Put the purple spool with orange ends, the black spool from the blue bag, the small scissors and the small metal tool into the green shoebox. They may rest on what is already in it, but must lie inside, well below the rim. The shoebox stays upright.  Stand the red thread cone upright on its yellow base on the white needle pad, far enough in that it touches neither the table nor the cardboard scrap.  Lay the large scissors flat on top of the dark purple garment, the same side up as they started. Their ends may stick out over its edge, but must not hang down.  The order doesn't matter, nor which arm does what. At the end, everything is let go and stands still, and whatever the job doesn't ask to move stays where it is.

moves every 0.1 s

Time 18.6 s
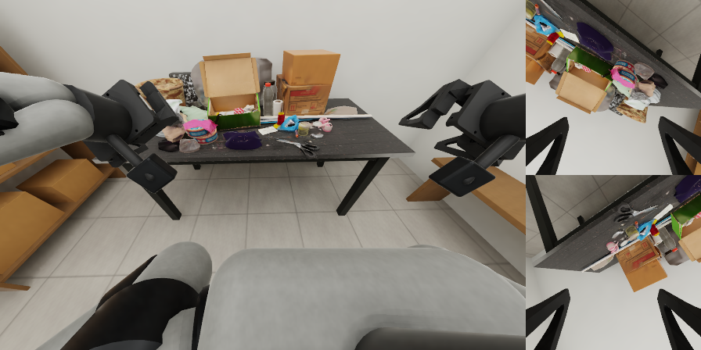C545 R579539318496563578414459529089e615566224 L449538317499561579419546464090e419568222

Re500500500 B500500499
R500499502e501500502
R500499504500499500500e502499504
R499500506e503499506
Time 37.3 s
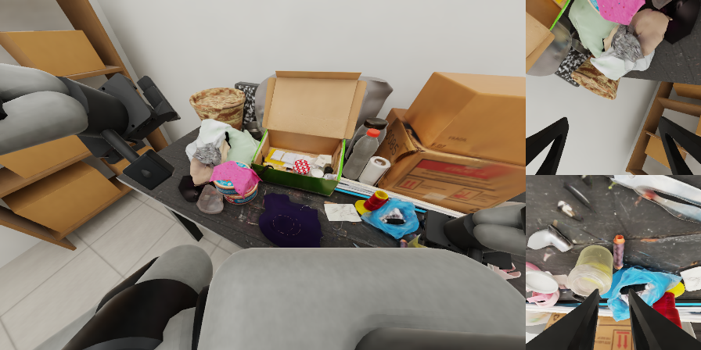C546 R598592281523596518415510552029e595510193 L449536315499561579418545464090e418566221

hold
hold
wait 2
R500511500500502500500
R500520501500503501500
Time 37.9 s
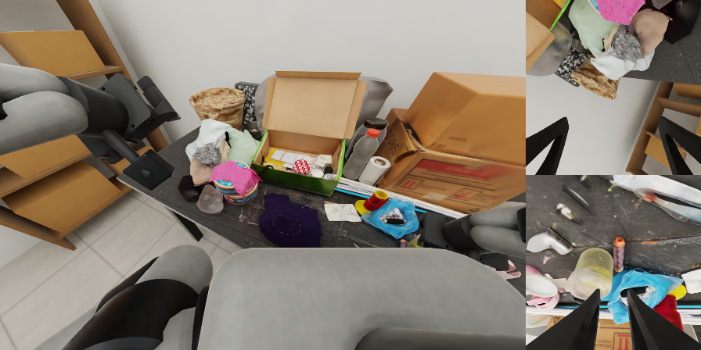C546 R598594281523596518416510553028e595511194 L449536315499561579418545464090e418566221

R500525502
R501523502e510510506
R500521500e508510505
R503513505
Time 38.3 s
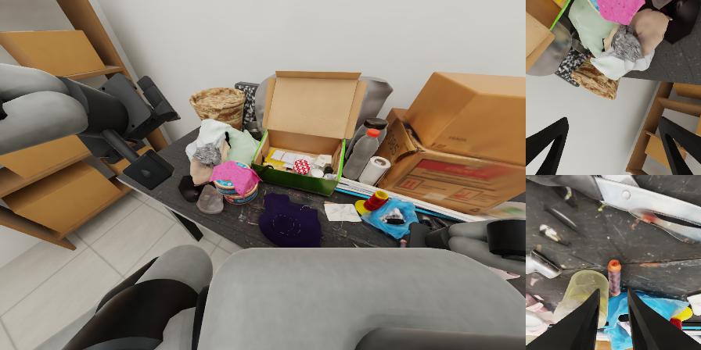C546 R597603280521596517416509554028e599513197 L449536315499561579418545464090e418566221

R504508505502500498500
R500510501
R501509502
R501508502
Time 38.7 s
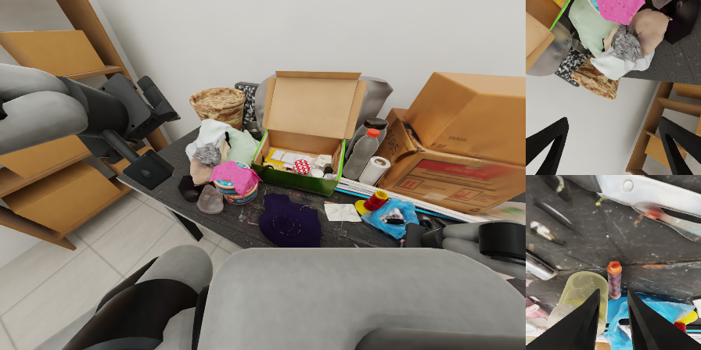C546 R598606281522596518416509554028e600512199 L449536315499561579418545464090e418566221

R501508501
R501509501
R501508501
R501505501
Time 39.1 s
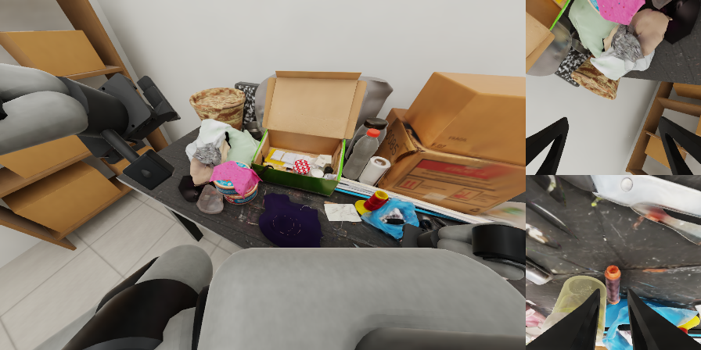C546 R598609281522596518416509554028e601512200 L449536315499561579418545464090e418566221

R500503500
R500503499
R500502500
R500502500
hold
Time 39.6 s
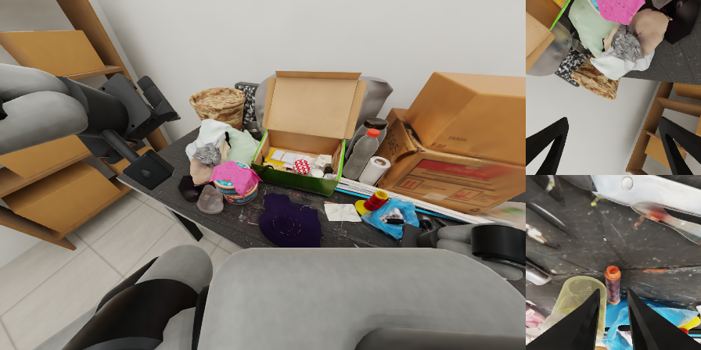C546 R598609281522596518416509554028e601512201 L449536315499561579418545464090e418566221

R500502499
hold
Re500497503
Re500497503
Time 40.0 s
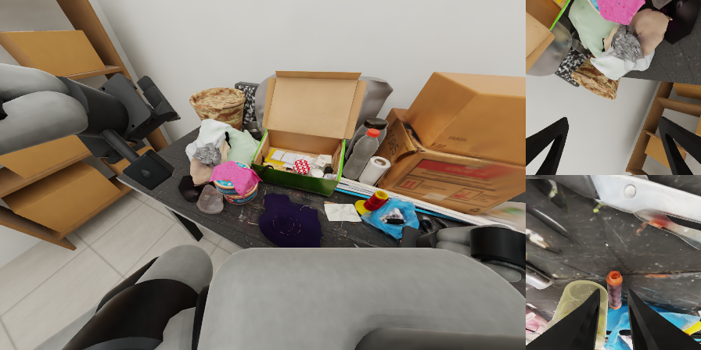C546 R598610280522596517416510554028e602511201 L449536315499561579418545464090e418566221

hold
R501499502
R501500502
R501502501501502499500
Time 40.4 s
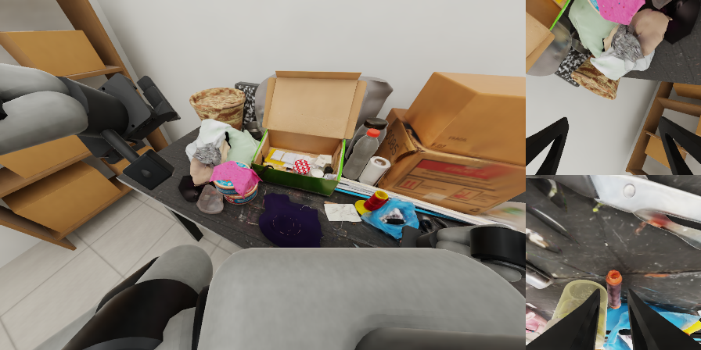C546 R598610281522596517416510554028e602511201 L449536315499561579418545464090e418566221

R501504500
R500507499
R500510497
R500508498
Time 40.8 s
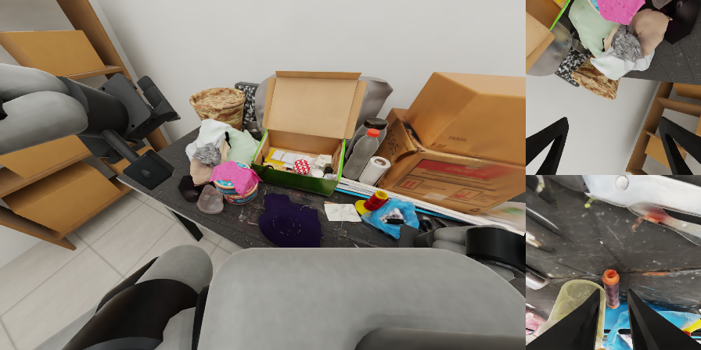C546 R598611282524595519417509556028e602511203 L449536315499561579418545464090e418566221

R501509498e504494511
R501510498e505493513
R500509497
R498506499
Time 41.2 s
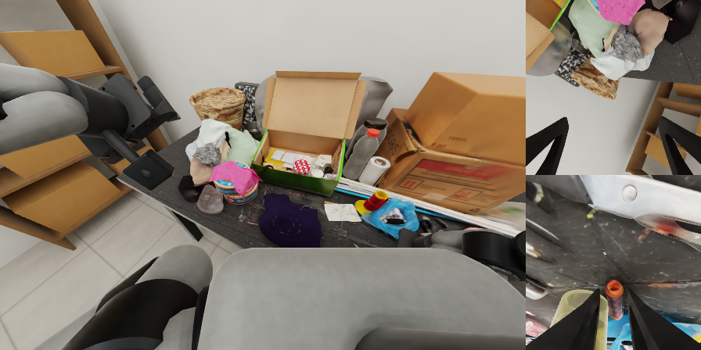C546 R598613281524595518418510556028e603509206 L449536315499561579418545464090e418566221

R499506499
R500506499
R499506498
R500507498e503496510
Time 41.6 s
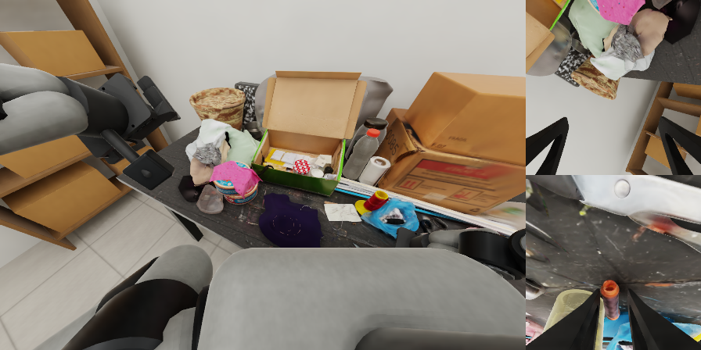C546 R598614281524595519418509556028e604509207 L449536315499561579418545464090e418566221

R501507498e503495511
R500507497
R500500500
R500500500
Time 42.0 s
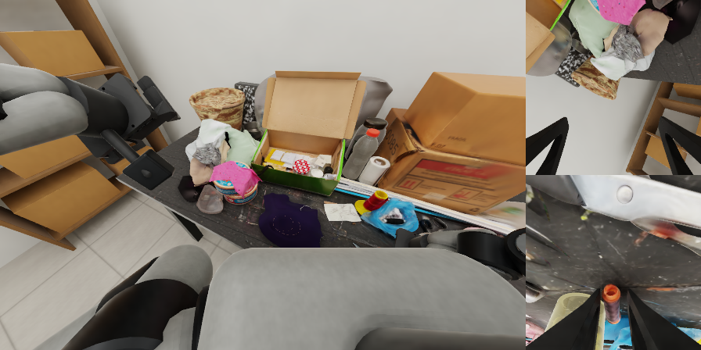C546 R598615281524595518417510556027e604507209 L449536315499561579418545464090e418566221

R499502498
R500502498
R500501498
R500501496498500500500
